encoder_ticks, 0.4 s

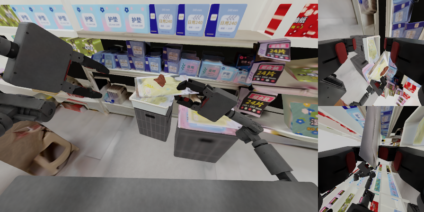R joints 124 -82 77 62 -60 58 -5, 645 -84 718, 40 88 26, 10 24 -96, 2. L joints -166 -79 109 -123 -55 135 -131, 616 313 752, 64 -27 -72, 64 -32 70, 106. Torso joints 113. Base. Camera 133 3 1046, 73 2 -68, 2 -100 0
3454,1116,2923,2755,1363,2710,1987,2,161,1153,3292,645,1422,3586,559,106,113,0,0,2048

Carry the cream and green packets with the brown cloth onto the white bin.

3454,1116,2923,2755,1363,2710,1987,0,161,1153,3292,645,1422,3586,559,106,113,0,1,2054
